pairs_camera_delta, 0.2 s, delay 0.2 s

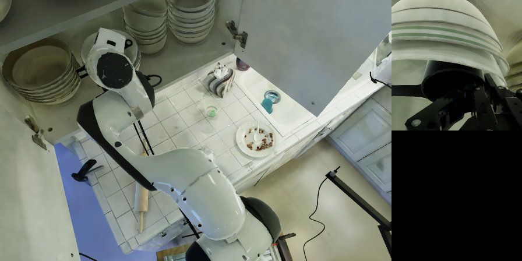R -312 -212 785, -44 -28 85, -81 52 -25, 6. Camera 1201, 0 -45 -89

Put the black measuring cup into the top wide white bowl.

position x=+0 y=-2 z=-2 grip=-5
